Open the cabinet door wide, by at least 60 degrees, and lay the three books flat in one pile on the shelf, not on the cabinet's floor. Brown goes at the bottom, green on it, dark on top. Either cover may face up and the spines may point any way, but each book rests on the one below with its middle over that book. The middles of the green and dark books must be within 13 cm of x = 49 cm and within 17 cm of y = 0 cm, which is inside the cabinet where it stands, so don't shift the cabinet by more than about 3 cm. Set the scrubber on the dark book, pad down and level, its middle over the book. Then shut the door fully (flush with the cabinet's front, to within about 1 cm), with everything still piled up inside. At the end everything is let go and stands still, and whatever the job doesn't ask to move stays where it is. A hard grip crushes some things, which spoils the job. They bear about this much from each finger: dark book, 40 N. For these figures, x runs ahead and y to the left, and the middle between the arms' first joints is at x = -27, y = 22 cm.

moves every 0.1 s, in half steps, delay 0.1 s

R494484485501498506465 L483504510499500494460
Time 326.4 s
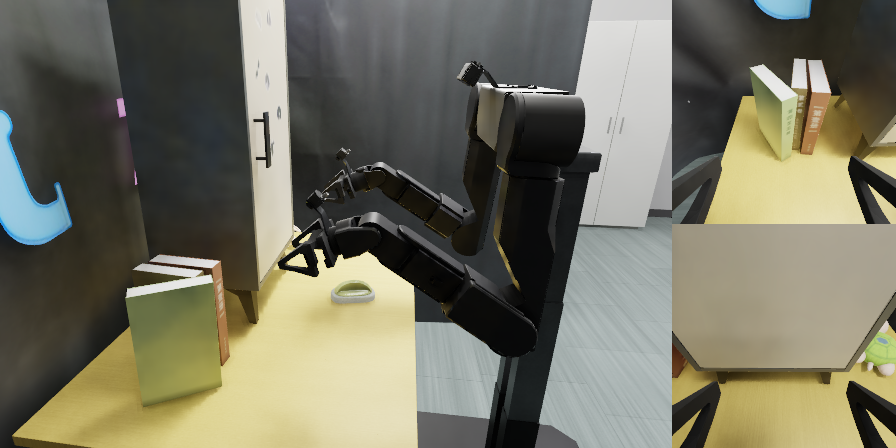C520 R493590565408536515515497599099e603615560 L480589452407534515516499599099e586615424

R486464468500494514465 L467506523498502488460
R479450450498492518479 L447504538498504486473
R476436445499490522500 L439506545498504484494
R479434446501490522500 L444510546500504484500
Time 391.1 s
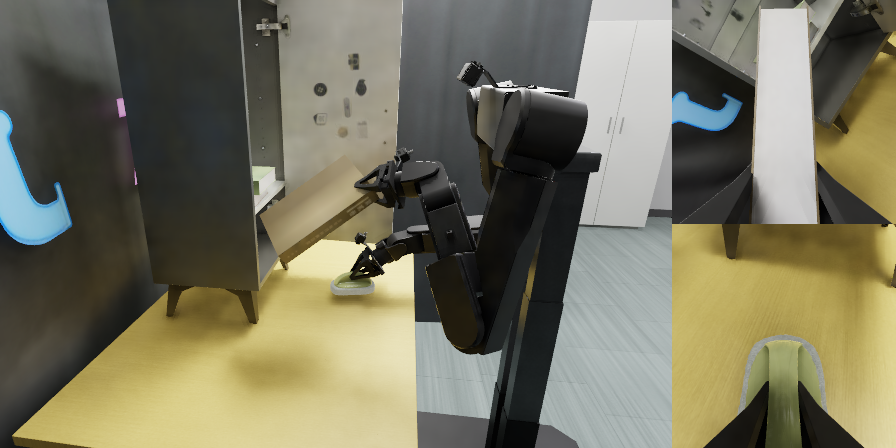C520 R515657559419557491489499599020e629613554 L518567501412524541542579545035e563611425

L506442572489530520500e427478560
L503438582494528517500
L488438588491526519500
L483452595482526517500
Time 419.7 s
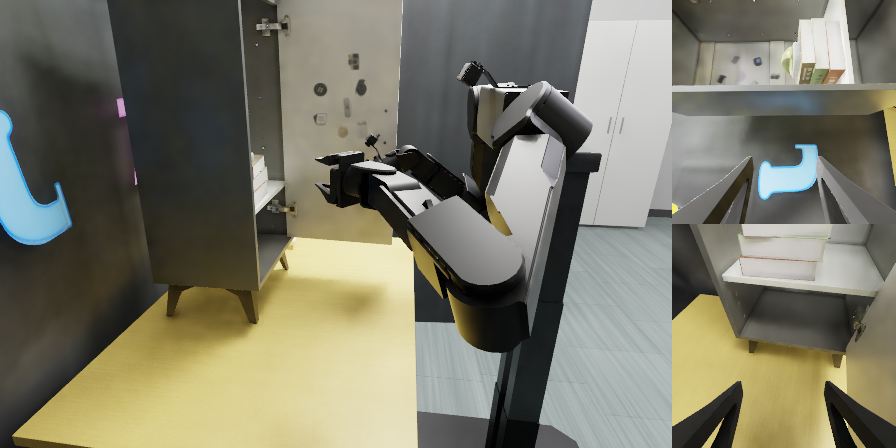C520 R516579560408540495495500600064e622604584 L495551475430499571499600500049e549555366

R582520507502494500500
R553512505
R549502503502496502500
R557500504503492506500
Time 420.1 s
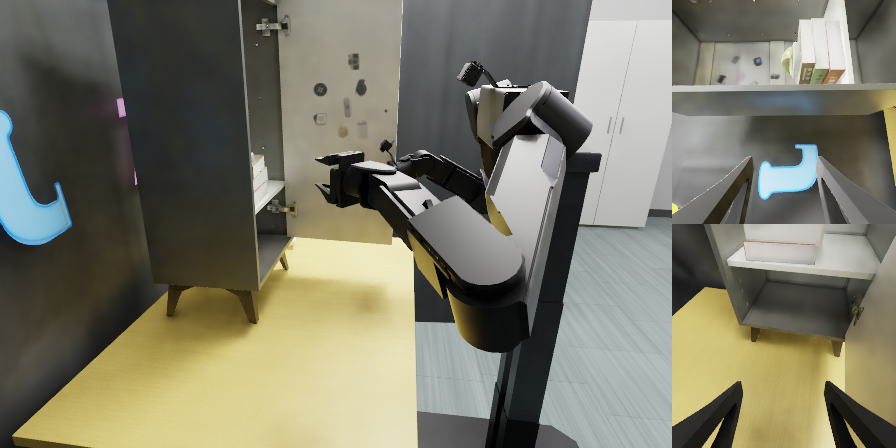C520 R526583561408539492492501600064e639598585 L495551475430499571499600500049e549555366

R580522511503494495500e616438492
R549510505e567466485
R544500510502498502500
R556502509501494504500
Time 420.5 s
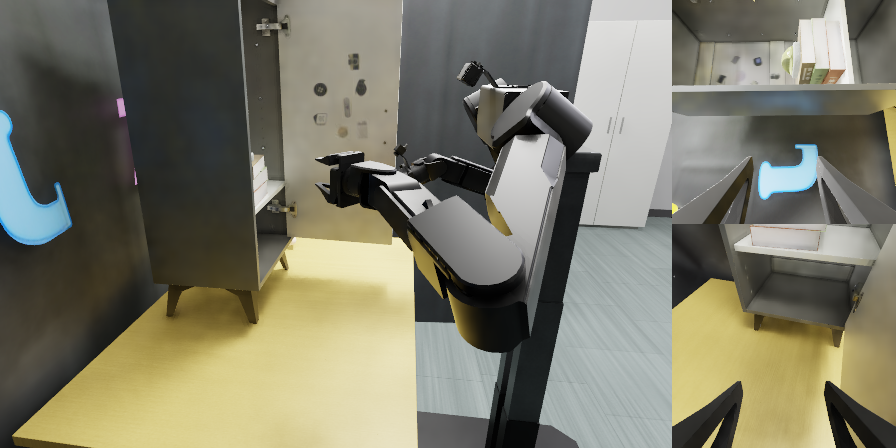C520 R537587563409540489488499599064e655588584 L495551475430499571499600500049e549555366

R579526516501494494500
R546514512
R540516525504498497500e545454490
R545516532502494502500e551440487
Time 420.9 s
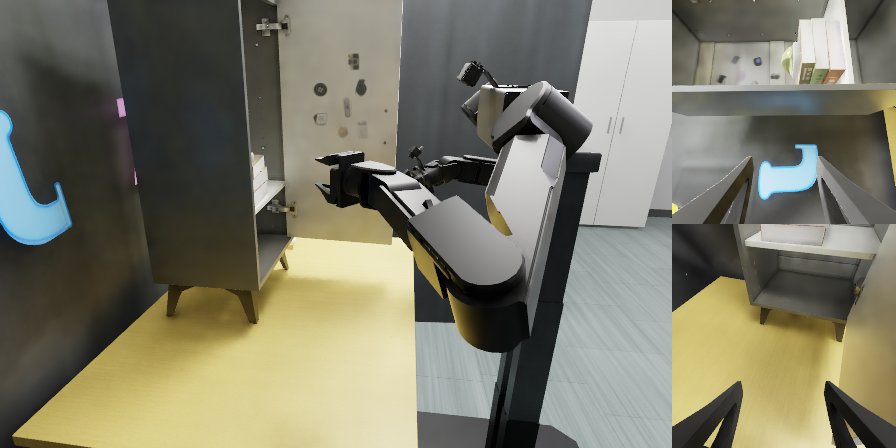C520 R548588564409537483481499598064e670574583 L495551475430499571499600500049e549555366

R565536548503498492500
R552540559501496492500
R537534568501494494500
R529536579505494493500
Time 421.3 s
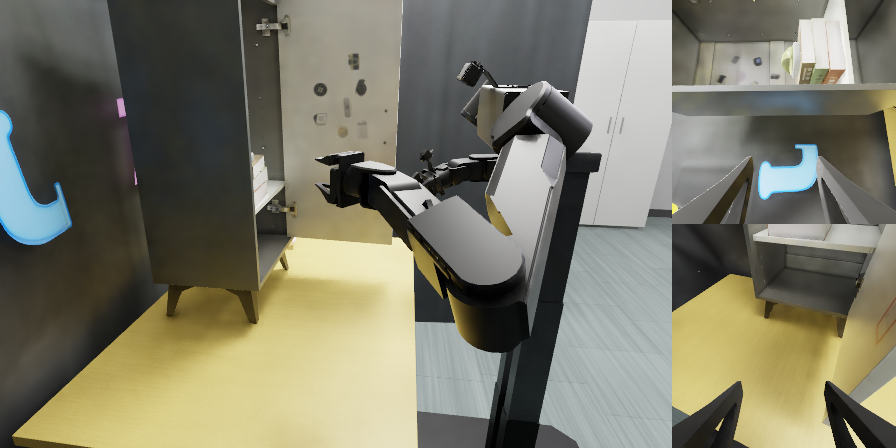C520 R557593571410539479477500597064e677563583 L495551475430499571499600500049e549555366

R517532578503494495500
R503530582503496495500
R495528583503494495500
R497516555
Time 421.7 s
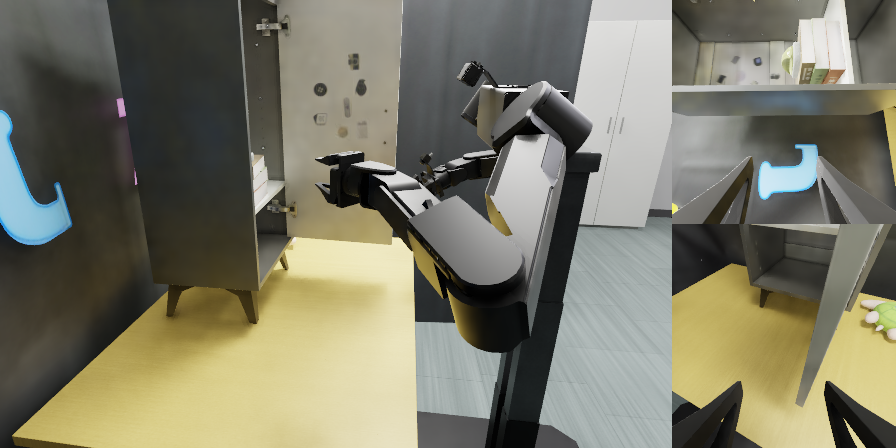C520 R560599584413541474471499596064e675556591 L495551475430499571499600500049e549555366

R487516556501498496500
R478514558500494500500e463502539
R468520577504492499500e449502553
R457520570502494500500
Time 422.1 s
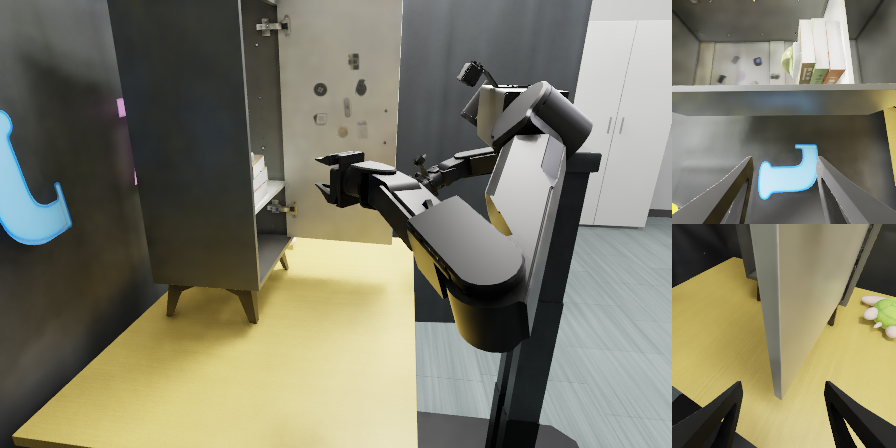C520 R557602595414542469466499594064e668554600 L495551475430499571499600500049e549555366

R450524559501494496500
R444518548500490498500
R438514535500492500500
R437514525500496498500
